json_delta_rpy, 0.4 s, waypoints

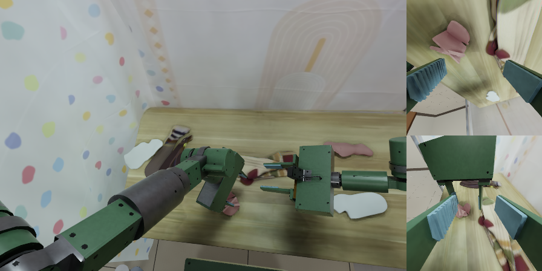R 410 -60 186, 11 88 -47, 99 -12 0, 55. L 394 23 93, 5 -32 -94, 91 -37 17, 86. Camera 221 16 817, 42 15 -89, 11 -99 -12

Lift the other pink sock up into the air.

{"right": {"position": {"x": 0.2, "y": 0.0, "z": 0.2}, "grip": 0.63}, "left": {"position": {"x": 11.4, "y": 36.2, "z": -23.5}, "rotation": {"roll": -8.9, "pitch": 8.3, "yaw": -24.5}, "grip": 0.74}}
